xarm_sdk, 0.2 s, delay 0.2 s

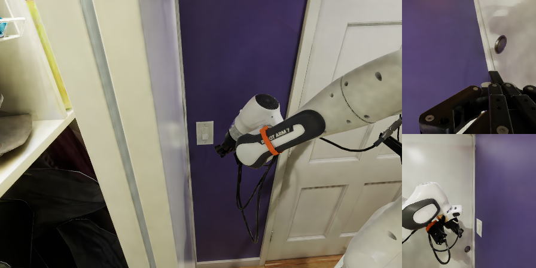R 548 -26 65, 53 -3 -85, 17 98 7, 0. Camera 26 499 603, 67 -54 -51, -64 -77 -3
arm.set_servo_cartesian([548.2, -26.0, 65.1, 175.5, 32.0, 167.8])
arm.set_gripper_position(0)

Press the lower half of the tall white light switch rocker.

arm.set_servo_cartesian([610.7, -39.6, 72.8, 166.8, 41.2, 156.4])
arm.set_gripper_position(4)
